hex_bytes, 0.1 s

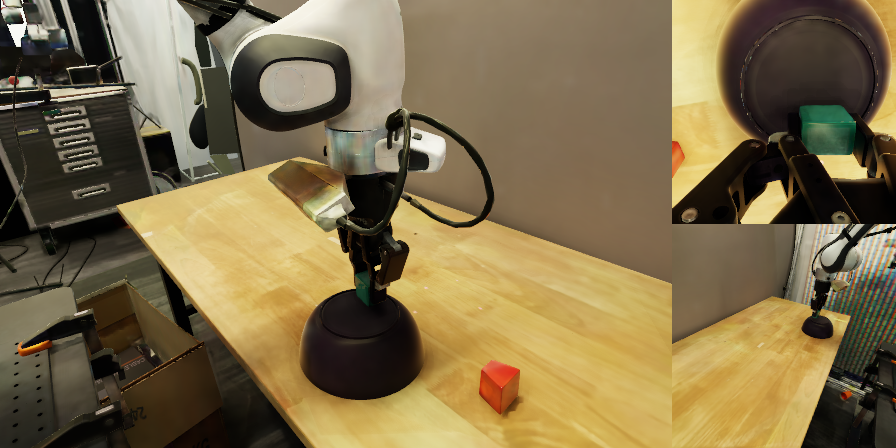R 25 316 470, 0 100 1, -46 -1 89, 34. Camera 409, -3 43 90, 100 6 0

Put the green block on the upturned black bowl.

8187F7819800800800FFA
